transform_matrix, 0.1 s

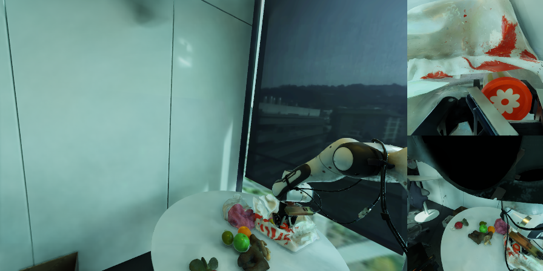R 649 -203 52, -1 2 -100, 19 98 2, 52. Camera 0 533 684, 94 -32 -14, -31 -95 7
matrix: -0.982 0.188 -0.009 0.649 0.188 0.982 0.022 -0.203 0.013 0.020 -1.000 0.052; gripper: 0.052

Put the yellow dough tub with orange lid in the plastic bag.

matrix: -0.985 0.172 0.001 0.658 0.172 0.985 -0.002 -0.206 -0.002 -0.001 -1.000 0.040; gripper: 0.012
